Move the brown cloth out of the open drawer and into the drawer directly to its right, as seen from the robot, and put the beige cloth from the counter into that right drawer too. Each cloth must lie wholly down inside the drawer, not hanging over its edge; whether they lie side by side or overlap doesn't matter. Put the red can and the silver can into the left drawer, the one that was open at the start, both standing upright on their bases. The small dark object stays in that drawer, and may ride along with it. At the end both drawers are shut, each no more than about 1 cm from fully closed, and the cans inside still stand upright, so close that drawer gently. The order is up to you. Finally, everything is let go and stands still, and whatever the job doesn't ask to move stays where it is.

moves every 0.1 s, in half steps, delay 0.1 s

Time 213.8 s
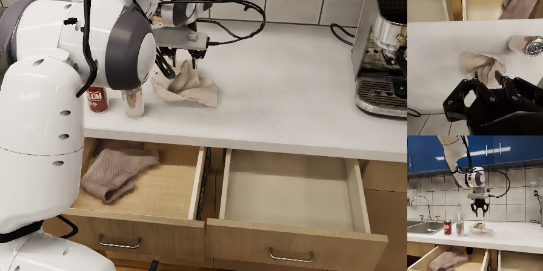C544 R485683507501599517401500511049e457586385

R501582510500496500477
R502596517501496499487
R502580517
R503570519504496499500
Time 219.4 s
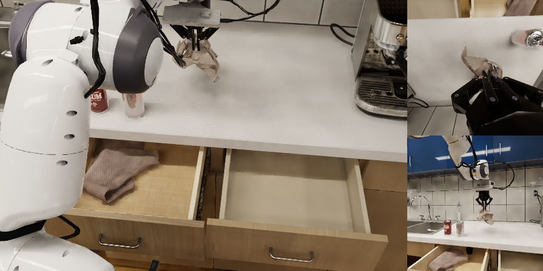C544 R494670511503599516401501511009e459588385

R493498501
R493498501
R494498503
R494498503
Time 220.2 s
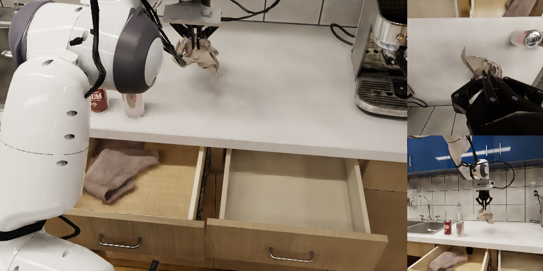C544 R493670511502599517400500510009e459588385

hold
hold
hold
hold
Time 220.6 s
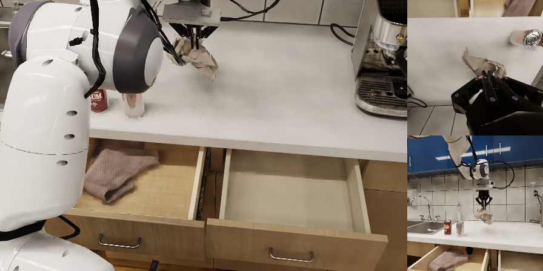C544 R493670511501599517400500510009e459588385

hold
hold
hold
hold
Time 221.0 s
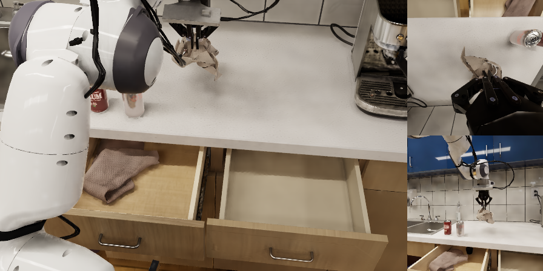C544 R493670511501599517400500510009e459588385

hold
hold
hold
hold
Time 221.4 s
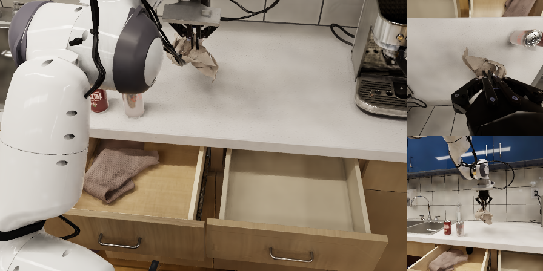C544 R493670511502599517400500510009e459588385

hold
hold
hold
hold
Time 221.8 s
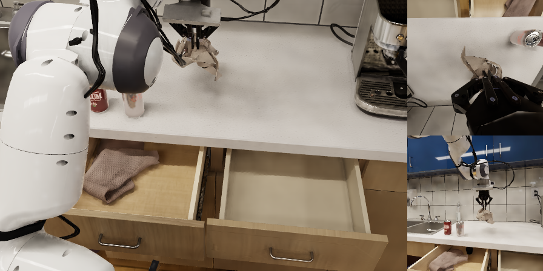C544 R493670511502599517400500510009e459588385

hold
hold
hold
hold
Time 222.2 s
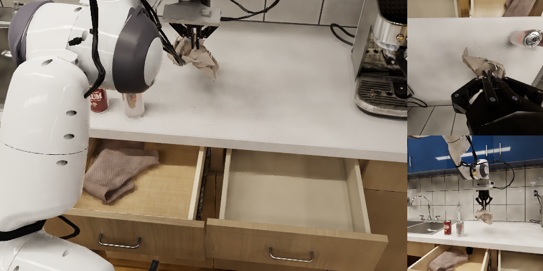C544 R493670511502599517400500510009e459588385

hold
hold
hold
hold
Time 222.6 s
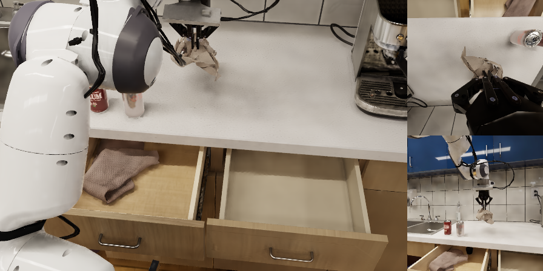C544 R493670511502599517400500510009e459588385

hold
hold
hold
hold
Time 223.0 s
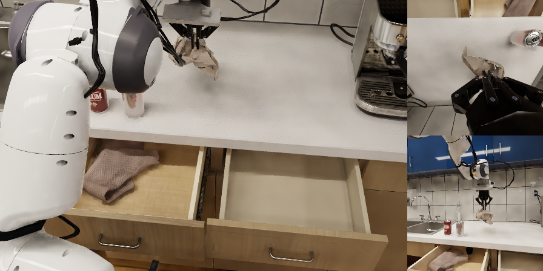C544 R493670511502599517400500510009e459588385

hold
hold
hold
hold
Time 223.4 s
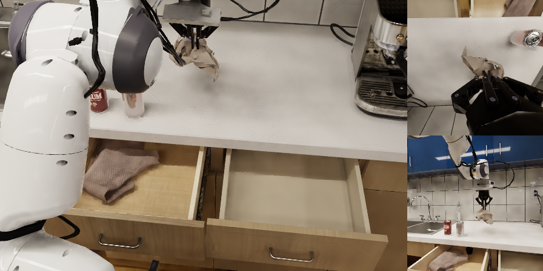C544 R493670511502599517400500510009e459588385

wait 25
R518502475
R534502451
R534504448
R543502434
R546502429
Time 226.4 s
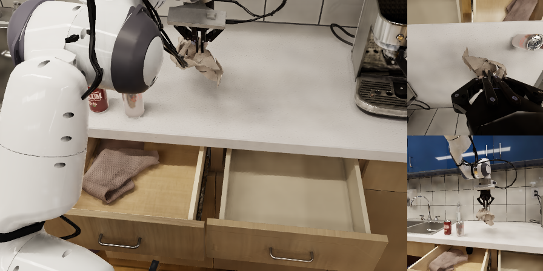C544 R497670506502599515401500511009e459585383

R551504419
R540504434
R539504433503496500491
R539504430
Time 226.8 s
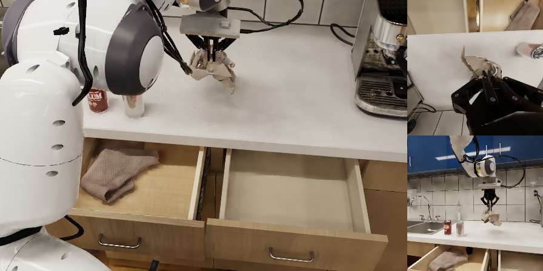C544 R505670496501599514401500512009e460581377

R546506423
R537506437
R540504434
R540504431
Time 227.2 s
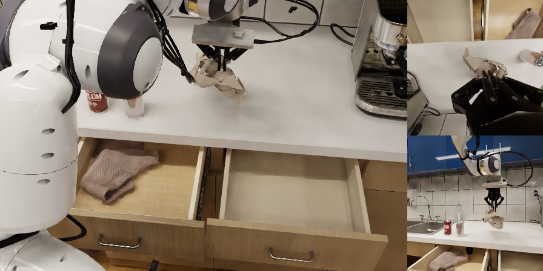C544 R511670486501599514401499512009e461577371

R546504426503496497491
R537504440
R540502437
R542504436504496499491
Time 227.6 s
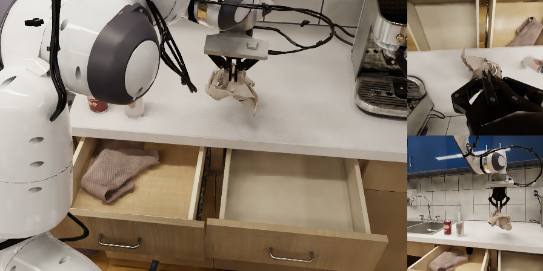C544 R519671475501599513401499512009e461574366

R548504427504496499491
R541504441504496496491
R541504438504496496491
R543504437504496496491
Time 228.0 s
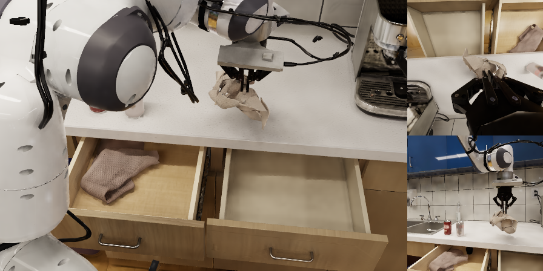C544 R525671466500599513401499512009e461572362

R548504430504496496491
R540502443504496496491
R543502440506496497491
R543502437504494499491
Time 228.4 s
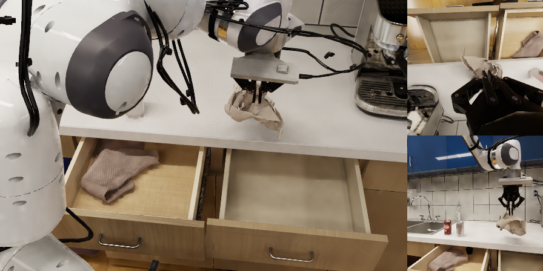C544 R531672456501599512401499512009e461570358

R550504430503494497491
R541502444503496497491
R541504441504496496491
R543504440504496496491
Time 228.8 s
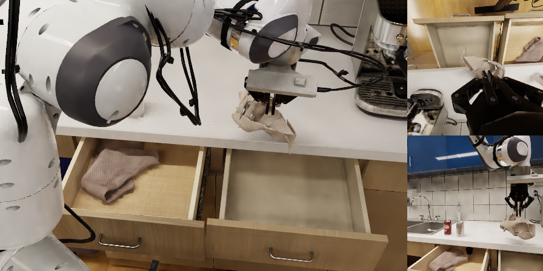C544 R538672446500599512401499512009e461569354

R550504430504496496491
R543504443504496496491
R543514443503496497491
R544526444502496496491
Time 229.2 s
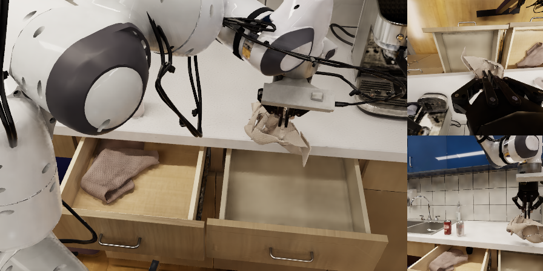C544 R545673436500599512401498512009e462568351

R547538439502496496491
R539534454503496494491
R534550464504496496491
R531568475504494496491
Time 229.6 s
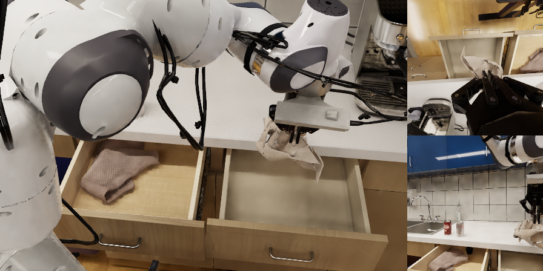C544 R550677427500599512401498513009e463569350

R531586478504494496491
R526574484503496494491
R523582493503496494491
R518586500503496494491
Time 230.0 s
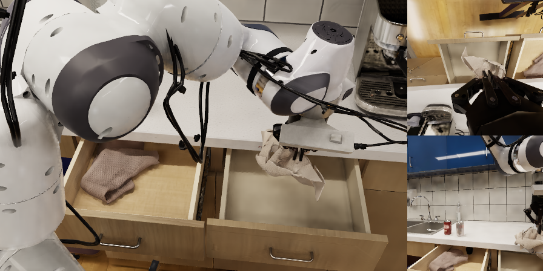C544 R552687423500599513401498512009e466570352

R517596504504496496491
R515580505504496496491
R515584505504496496491
R514588506503496494491
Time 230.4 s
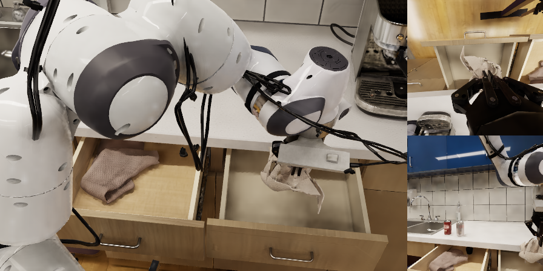C544 R553699422500599513401498512009e470573356

R512598508503496494491
R511582509504496496491
R509586510504496496491
R512588511504494496491
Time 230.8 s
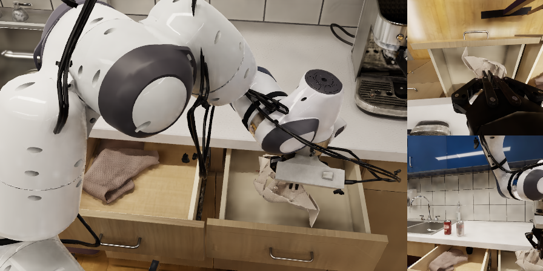C544 R553710422500599514401498513009e474576359

R511598509504494496491
R511582509504496496491
R512586511504496496491
R513592515504496496491
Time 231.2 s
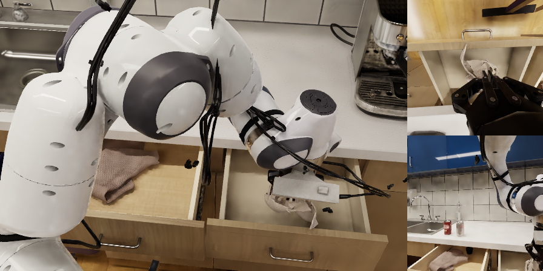C544 R553721422501599514401499512009e479581363

R515602516504496499491
R515586514
R518580535510498499491
R520574555516498497491
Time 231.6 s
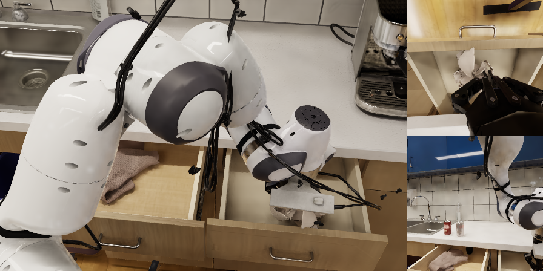C544 R553731424501599516401499511009e484587367

R517560552516498497491
R520548570520498495491
R524534589523498496491
R523524576520496495491
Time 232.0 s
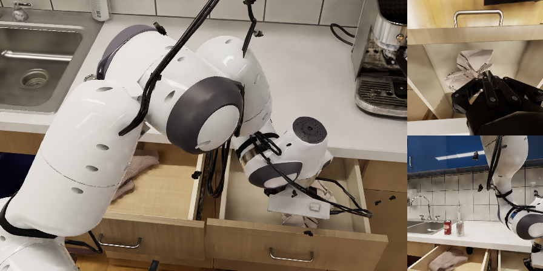C544 R553738430502598522401499512009e489592368

R524522586520496495491
R525522591523498496491
R521520578520498495491
R521522578520498495491
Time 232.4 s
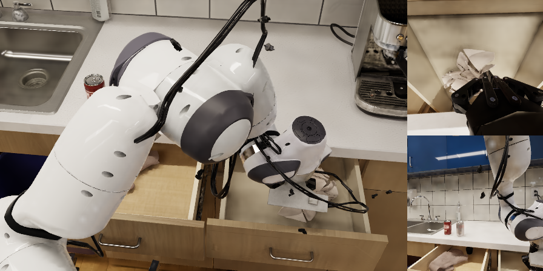C544 R555739442502595531401499511009e494597369

R522522572517498495491
R520520570517498495491
R519518563516498497491
R518516556516498497491
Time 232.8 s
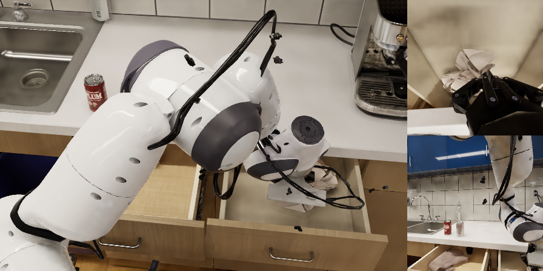C544 R555740449503593536401499511009e496601370

R519516548513498496491
R519514542513498496491
R516514539512500495491
R515512538512500495491
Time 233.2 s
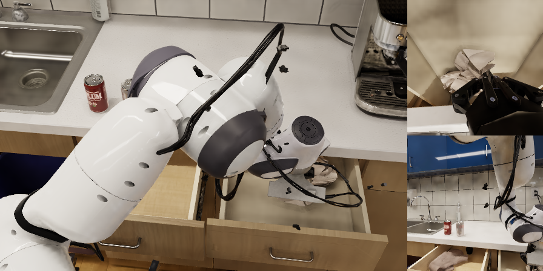C544 R556741454503592539401499511009e498604370

R514512536510500496491
R514512536510498496491
R514510528510498496491
R514510522509498498491
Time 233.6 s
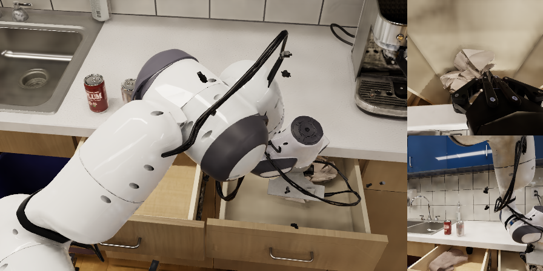C544 R557741457503591542401499511009e499606370

R513510518507500496491
R513510515506500497491
R511508515506500497491
R509508516506498497491
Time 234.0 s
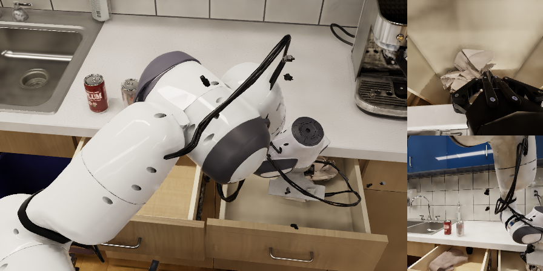C544 R557742458503590543401499511009e500607370

R509508513506498497491
R508508509
R504506504
hold
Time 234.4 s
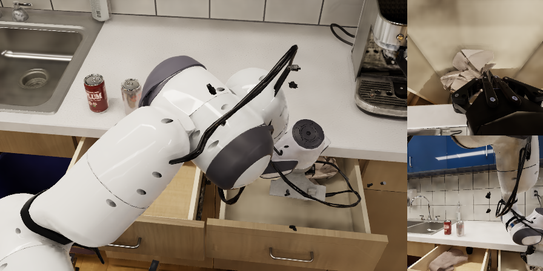C544 R558743460504589545401499510009e501609370

hold
hold
hold
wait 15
R500498497499500499531
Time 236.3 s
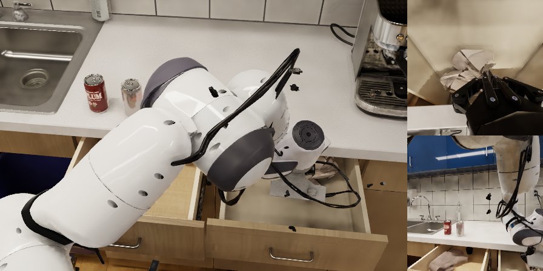C544 R558743460504589545400499510009e502609370

R500498497499500499531
R500498497499502499530
R503496497499502499522
R507494499499502499513
